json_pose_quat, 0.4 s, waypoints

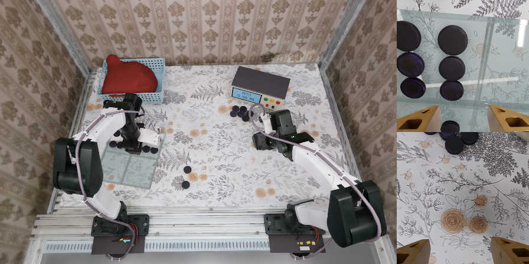R 298 -226 90, 54 14 -83, 26 -96 0, 50. L 286 258 68, 1 -1 -100, -100 8 -1, 40. Camera -156 -6 944, 49 3 -87, 0 -100 -4
{"right": {"position": [0.298, -0.226, 0.090], "rotation": [0.037, -0.948, -0.127, -0.288], "gripper": 0.050}, "left": {"position": [0.286, 0.258, 0.068], "rotation": [0.001, -0.678, 0.735, -0.004], "gripper": 0.040}}

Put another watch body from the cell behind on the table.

{"right": {"rotation": [0.037, -0.948, -0.127, -0.289]}, "left": {"position": [0.320, 0.356, 0.057], "rotation": [-0.005, -0.650, 0.760, 0.005]}}
